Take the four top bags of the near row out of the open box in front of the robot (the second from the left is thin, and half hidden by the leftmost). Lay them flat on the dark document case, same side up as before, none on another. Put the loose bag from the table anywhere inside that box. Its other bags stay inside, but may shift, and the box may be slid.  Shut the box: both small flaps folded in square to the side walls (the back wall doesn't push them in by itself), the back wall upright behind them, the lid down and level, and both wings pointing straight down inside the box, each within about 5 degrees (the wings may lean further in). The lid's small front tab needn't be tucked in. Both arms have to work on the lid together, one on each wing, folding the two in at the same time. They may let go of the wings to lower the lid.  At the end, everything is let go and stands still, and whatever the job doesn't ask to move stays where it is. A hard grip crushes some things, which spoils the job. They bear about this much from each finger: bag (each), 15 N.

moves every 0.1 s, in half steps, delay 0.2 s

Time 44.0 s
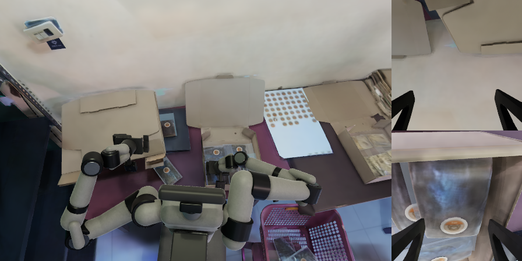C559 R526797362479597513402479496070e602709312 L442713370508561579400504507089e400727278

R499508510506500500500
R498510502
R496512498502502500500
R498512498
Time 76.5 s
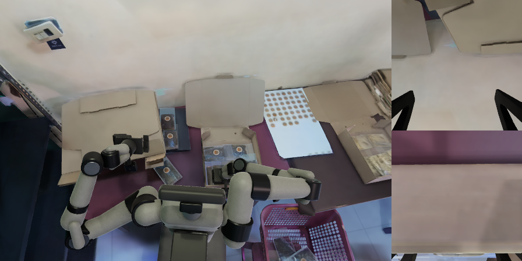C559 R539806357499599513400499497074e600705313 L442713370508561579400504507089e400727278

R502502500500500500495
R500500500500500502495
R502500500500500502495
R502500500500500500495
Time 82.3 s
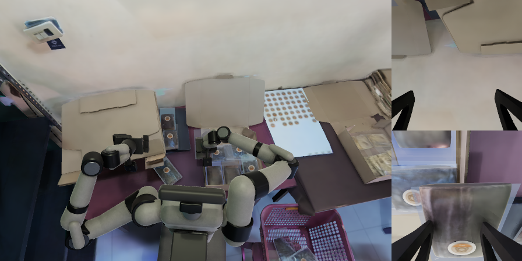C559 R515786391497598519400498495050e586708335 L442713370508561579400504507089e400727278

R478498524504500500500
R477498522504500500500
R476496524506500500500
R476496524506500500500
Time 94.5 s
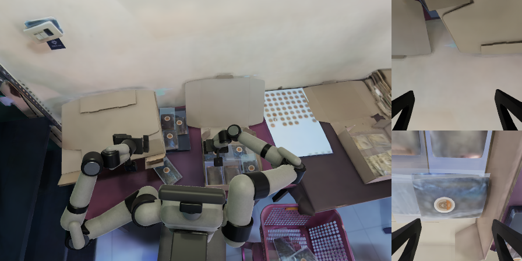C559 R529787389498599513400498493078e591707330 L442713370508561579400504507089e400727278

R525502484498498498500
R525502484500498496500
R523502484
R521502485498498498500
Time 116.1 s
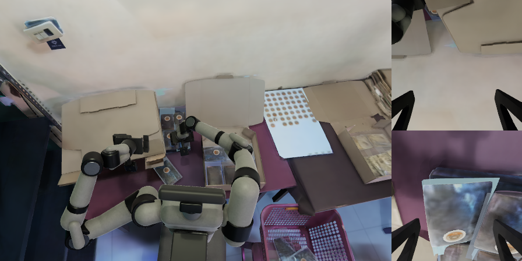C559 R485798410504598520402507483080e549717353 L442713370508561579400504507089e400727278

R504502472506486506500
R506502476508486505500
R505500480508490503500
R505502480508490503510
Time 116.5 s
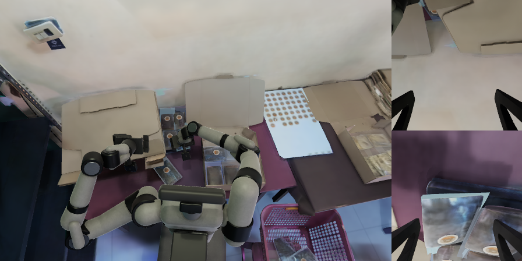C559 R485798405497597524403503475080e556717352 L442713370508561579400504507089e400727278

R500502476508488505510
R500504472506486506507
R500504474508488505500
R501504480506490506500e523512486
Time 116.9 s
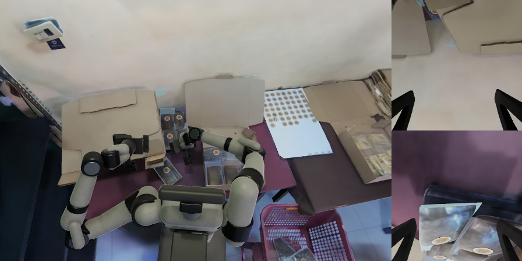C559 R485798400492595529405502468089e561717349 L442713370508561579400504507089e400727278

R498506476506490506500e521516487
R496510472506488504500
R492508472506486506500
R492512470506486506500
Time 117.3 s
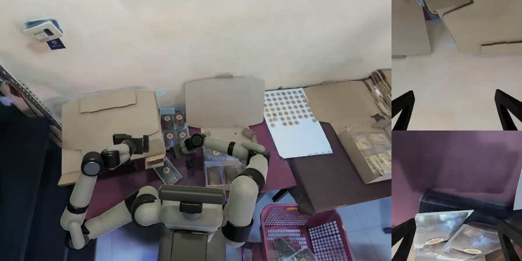C559 R484798395486593534408500460090e566719347 L442713370508561579400504507089e400727278

R496510476506490506500
R494510476506490506500
R492508474506488506500
R490512471506486506500
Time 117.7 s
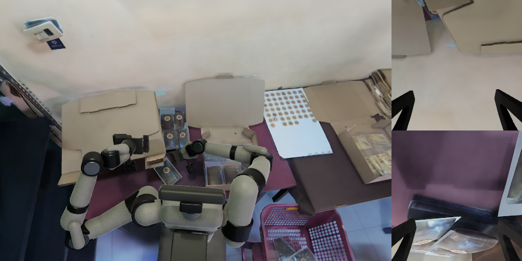C559 R482800390479591537412499453090e569720345 L442713370508561579400504507089e400727278

R490510473506488506500
R492510476506490506500
R486508477504490504500
R482508477504492504500
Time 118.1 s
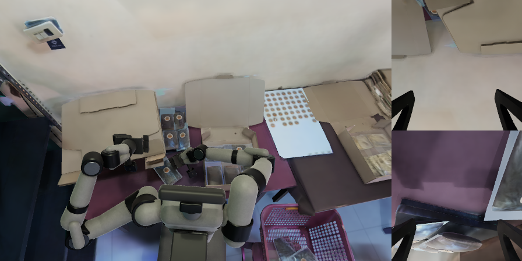C559 R481802385473588540416499446090e571721343 L442713370508561579400504507089e400727278

R476504476504492504500
R476504474502492504500
R474504476504492504500
R474504478504492504500
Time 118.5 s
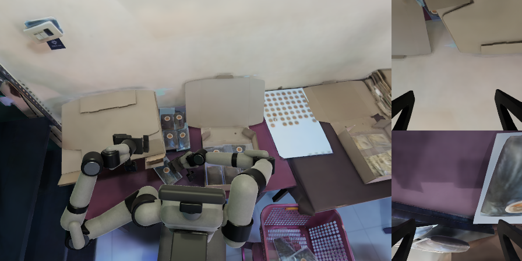C559 R478803381470586541419499442090e571722342 L442713370508561579400504507089e400727278

R476506478502494504500
R475502484
R475500484
R475500486
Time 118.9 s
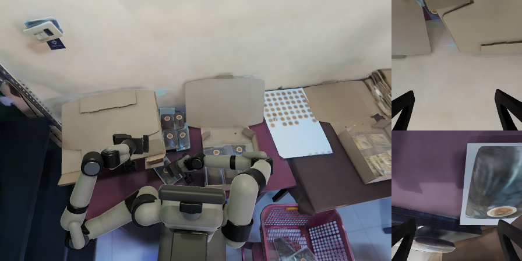C559 R474804378466584542421499439090e570724342 L442713370508561579400504507089e400727278

R477502488
R479504489
R483504489
R487506493
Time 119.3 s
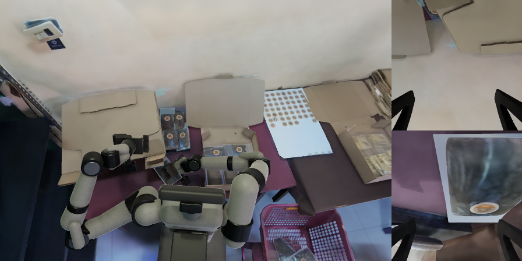C559 R469803375465584542422498438090e567726343 L442713370508561579400504507089e400727278

R489506493
R489504493
R491504493
R491506493e494516496
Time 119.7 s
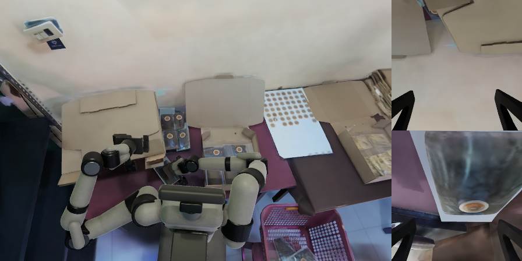C559 R466803374465584542422499438090e565728343 L442713370508561579400504507089e400727278

R494506494e494516496
R494506494
R492500503
R494502504
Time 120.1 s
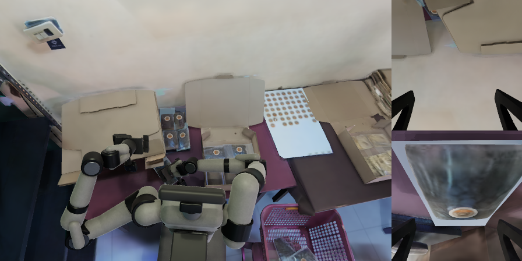C559 R465805371465585540422497438090e564730342 L442713370508561579400504507089e400727278

R496506504
R496508502
R494506500
R494506500
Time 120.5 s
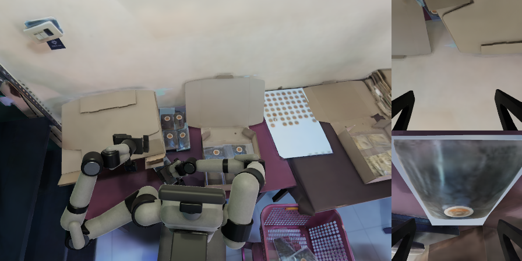C559 R463805371465584541422497438090e563731342 L442713370508561579400504507089e400727278

R494508500
R494508500
R498504502
hold
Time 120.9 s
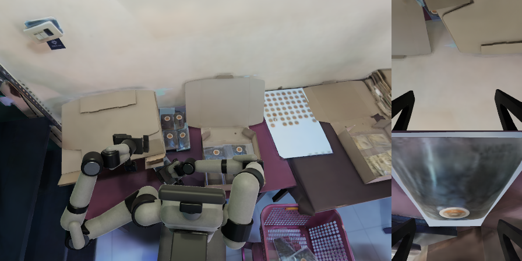C559 R462806371465584541422498438090e562732342 L442713370508561579400504507089e400727278

R502504502
R502504502
R502502502
hold
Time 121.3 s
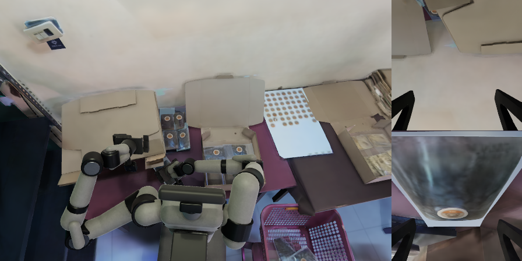C559 R462806371465584541422498438090e562732342 L442713370508561579400504507089e400727278

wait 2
R500506502
R500512504
R498512502
R496508498
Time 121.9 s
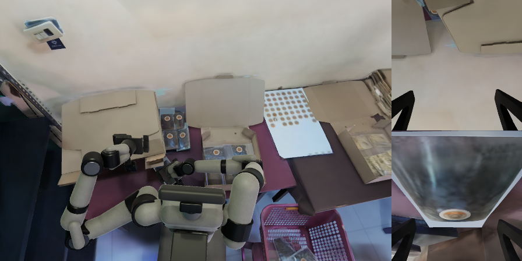C559 R462807372466584542421499438090e562732342 L442713370508561579400504507089e400727278

R496506496
R498508496
R498510496
R498510498
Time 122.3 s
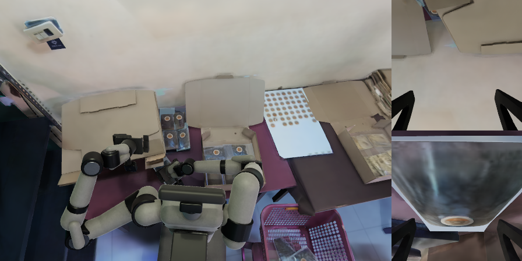C559 R462808372466584542421499438090e561733342 L442713370508561579400504507089e400727278

R498510500
R498506498
R498506496
R498506498
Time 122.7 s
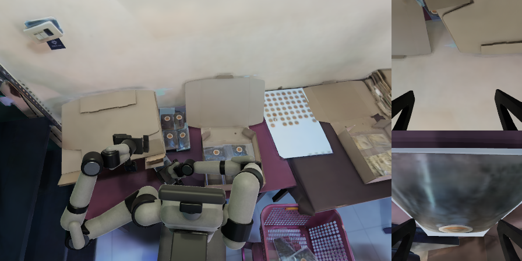C559 R462810372466584542421499438090e560734342 L442713370508561579400504507089e400727278

R498510498
R496510498
R496508496
R496502496500498502495
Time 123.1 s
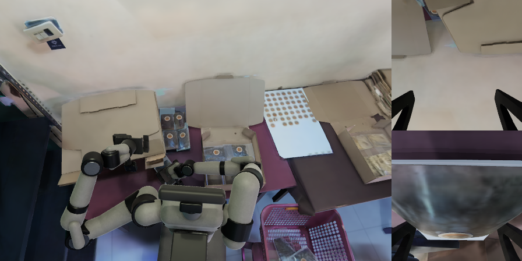C559 R462812372466584542421499438090e560735342 L442713370508561579400504507089e400727278

R498500496500498502495
R498500498498500502495
R498500500498500500495
R498500500498500500495
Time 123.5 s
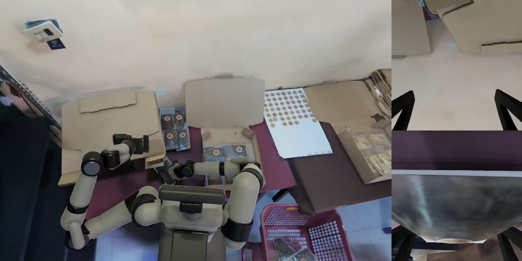C559 R462813372466584542422500438086e560735342 L442713370508561579400504507089e400727278

R498498500500500502495
R500500500500500500495
R500498498498500500495
R500498500500500500495
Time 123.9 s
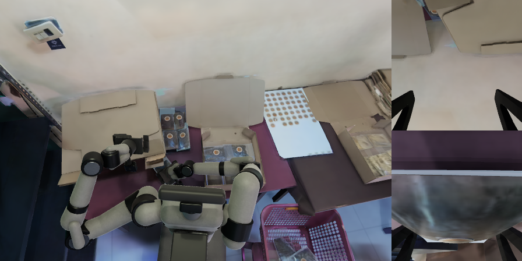C559 R462813372466584542422499437084e560735342 L442713370508561579400504507089e400727278

R500500500500500500508
hold
R506488502
R512478503
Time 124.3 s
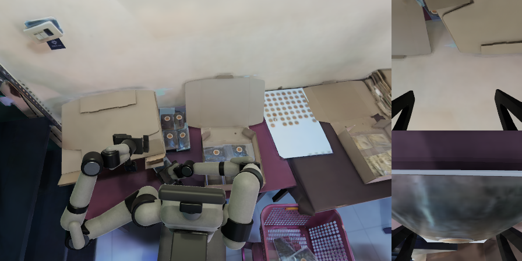C559 R462813372466584542422499438084e560735342 L442713370508561579400504507089e400727278

R516474503
R512482505
R519488507
R525488508
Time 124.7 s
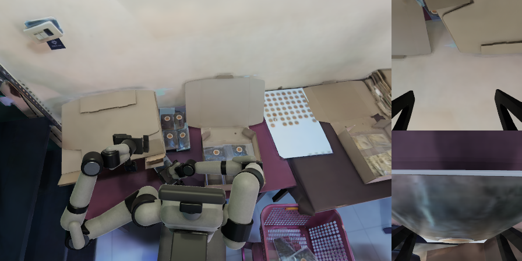C559 R463810371465584541422498437084e562733342 L442713370508561579400504507089e400727278

R529488510
R529488510
R529486508
R529486508
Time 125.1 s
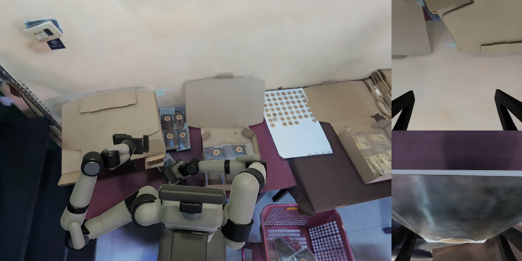C559 R468808372466584542422499437084e566730341 L442713370508561579400504507089e400727278

R529488510
R517490507
R515484507500504502500
R515476507500506502500
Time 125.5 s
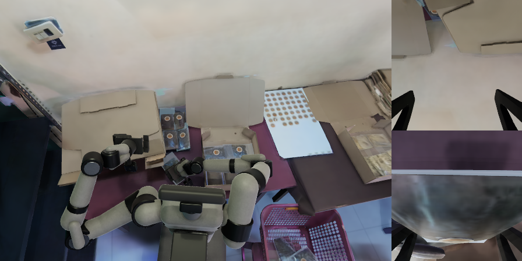C559 R474807373466585541422499437084e570727341 L442713370508561579400504507089e400727278

R521474513500508502500
R523476516502510500500
R523476514502510500500
R521474511502510500500
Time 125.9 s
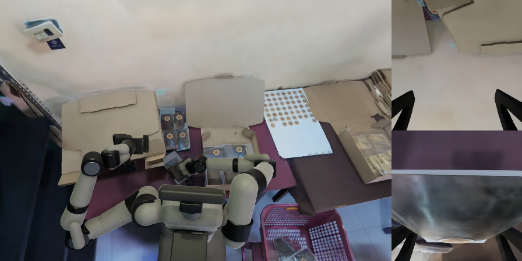C559 R477804374467585542420498440084e573725340 L442713370508561579400504507089e400727278

R523474512502510500500
R515480511502506502500
R513478513502508502500
R513472511500512502500
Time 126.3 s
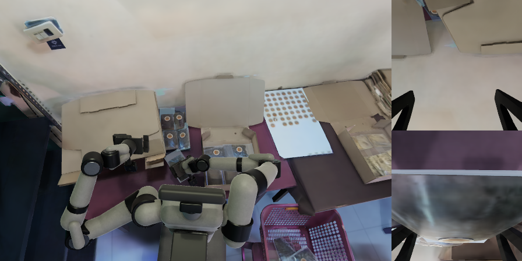C559 R481800375470585544417499444084e577722338 L442713370508561579400504507089e400727278

R515468513502514500500
R517470513502512500500
R515470511502512500500
R515468513502514500500e515496491
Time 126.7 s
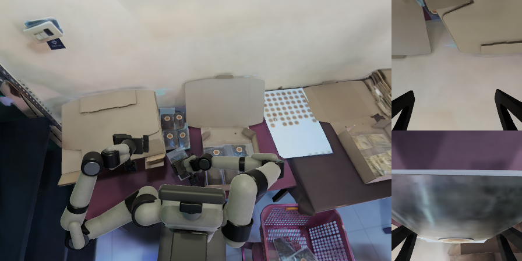C559 R484796376472585546413499450084e579720337 L442713370508561579400504507089e400727278

R513472511502512502500e513498491
R519482509500510502500
R524490506498510500500
R527486510500510500500
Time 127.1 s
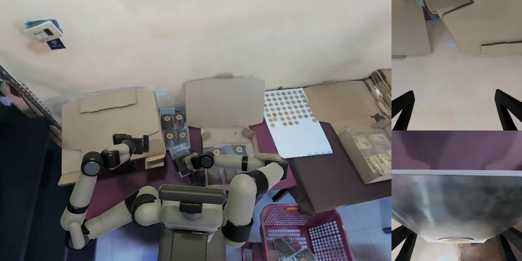C559 R487790379476584549410499457084e582718336 L442713370508561579400504507089e400727278

R527480514502510500500
R527480514502510500500
R527482514502510500500
R527482514502510500500
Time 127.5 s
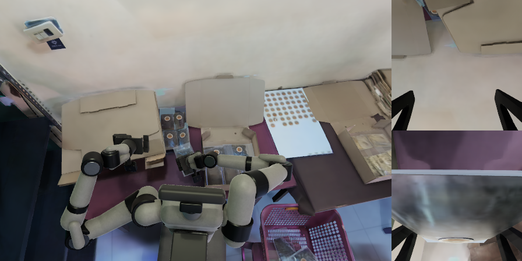C559 R492789379479585549408499462084e585716334 L442713370508561579400504507089e400727278

R519484513502508500500
R519490513502506502500
R523492512500506502500
R531494512500506500500
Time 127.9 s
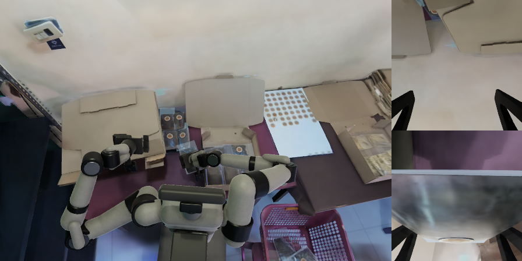C559 R497787381482585550406499467084e587713332 L442713370508561579400504507089e400727278

R529492512
R527494512502504502500
R527494514502506502500
R527494512502506502500
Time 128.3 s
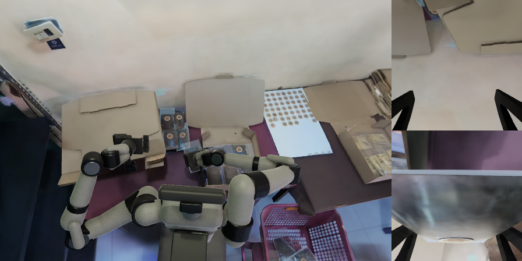C559 R503787383484585550405499470084e590711330 L442713370508561579400504507089e400727278

R521492511
R523492510502504500500
R525492514502506500500
R527492514
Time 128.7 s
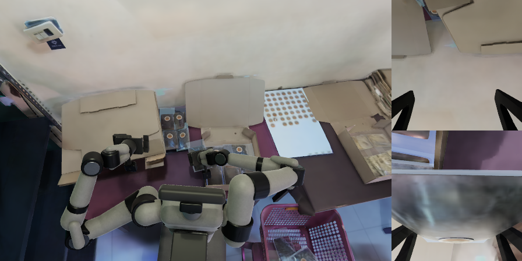C559 R508787384485585551404499473084e592709327 L442713370508561579400504507089e400727278

R527492514502504502500
R529494514502506502500
R529494514502506502500
R529494514502506502500
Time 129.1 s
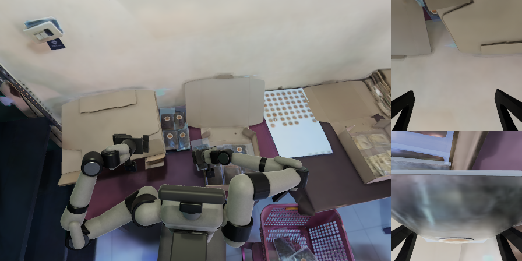C559 R513787386487585551403499476084e594707325 L442713370508561579400504507089e400727278

R525494514
R525494512502504500500
R527496512
R531498512502504500500
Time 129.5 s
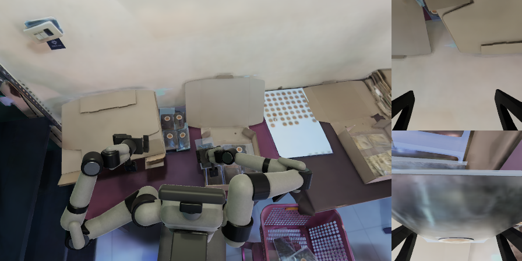C559 R518786387488585552402499479084e595705323 L442713370508561579400504507089e400727278

R535498512502506500500
R535498512502506500500
R535498514
R533498514502506500500
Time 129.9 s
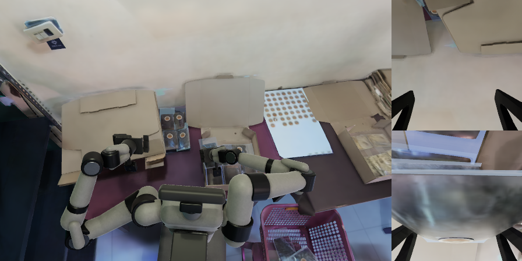C559 R524787388488585552402498481084e597703321 L442713370508561579400504507089e400727278

R529496514
R529498512
R533500510502504500500
R537500511
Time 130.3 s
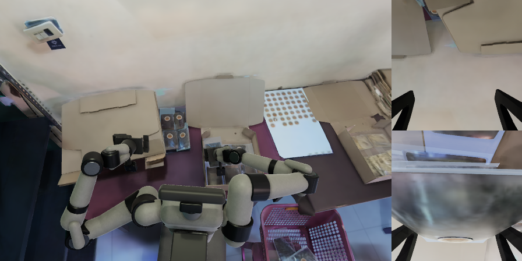C559 R529787389489585552401498483083e598701318 L442713370508561579400504507089e400727278

R535498512502504500500
R535498512
R535500510502504498500
R535500510504504498500
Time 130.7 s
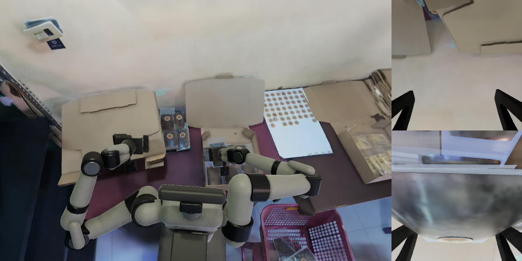C559 R535788389490585552401497485083e599699316 L442713370508561579400504507089e400727278

R529500510
R531500508502504500500
R533500508
R535502510502504500500
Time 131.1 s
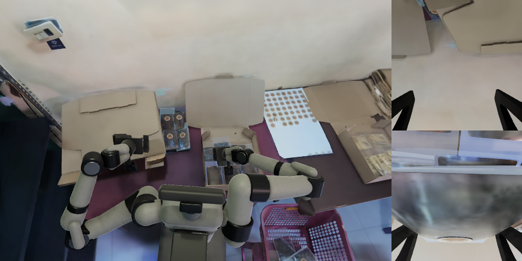C559 R540788390492585552401498487083e600698314 L442713370508561579400504507089e400727278

R535502510502506498500
R535502508
R535500508
R537502509502504500500
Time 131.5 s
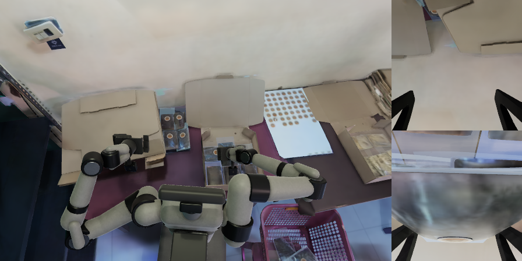C559 R546789390493585552401498489083e601697312 L442713370508561579400504507089e400727278

R531500508
R526506506
R526510506504504500500
R530514506
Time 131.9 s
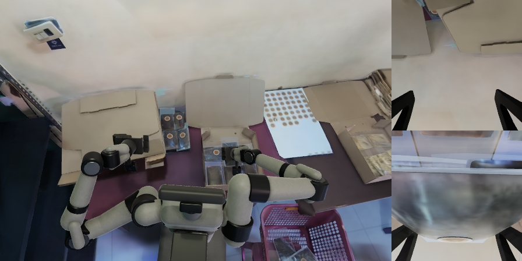C559 R552790391494585552400498491083e601696311 L442713370508561579400504507089e400727278

R530516504
R530516504
R528514506502504500500
R526510506
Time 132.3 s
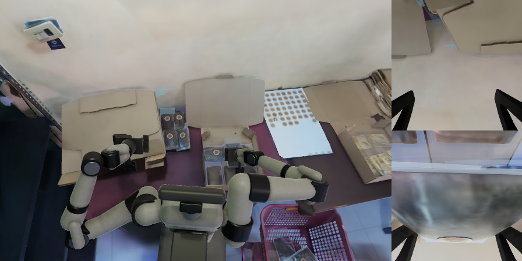C559 R557793391495585553400498492083e602696310 L442713370508561579400504507089e400727278

R518514505
R512516503
R506518504
R502516504
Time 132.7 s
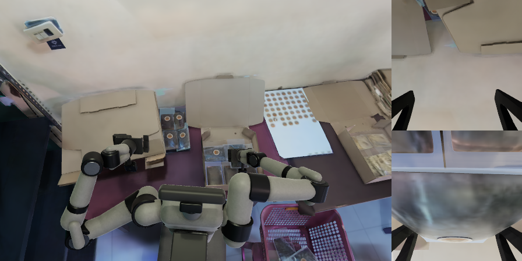C559 R561797391496584553400498494083e602697310 L442713370508561579400504507089e400727278

R502514504
R502512504
R502510504
R500508504
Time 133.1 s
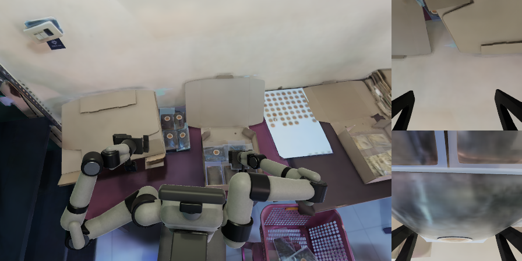C559 R562800390496585553400499495083e602699310 L442713370508561579400504507089e400727278

R502508506e504516498
R502508506e504516498
R500512498
R498508494
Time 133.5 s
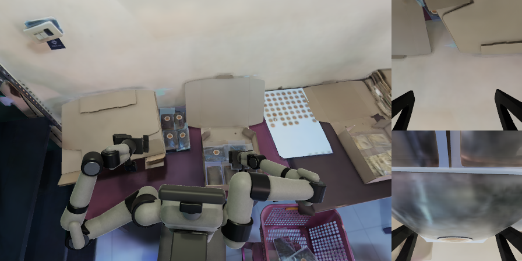C559 R562802392496584555400498495083e602701310 L442713370508561579400504507089e400727278

R498506498
R500506500
R500510500
R502512500
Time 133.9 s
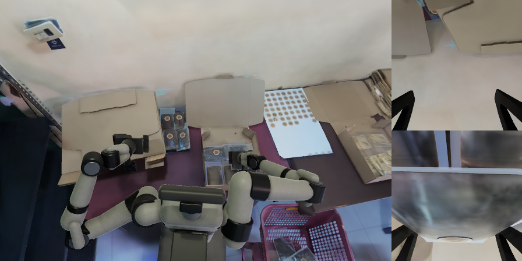C559 R562803391496584554400498495083e602703310 L442713370508561579400504507089e400727278

R498510502
R500510502
R498510502
R500508502
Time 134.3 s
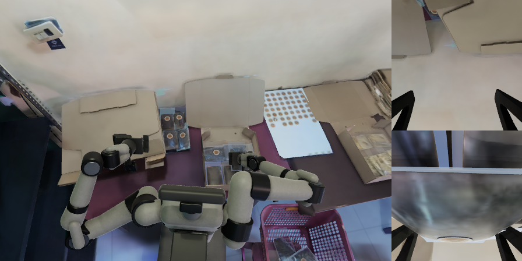C559 R563805391496584554400499495083e602704311 L442713370508561579400504507089e400727278

R500504502500500500514
R500502502500500500508
R500502502500500500506
hold
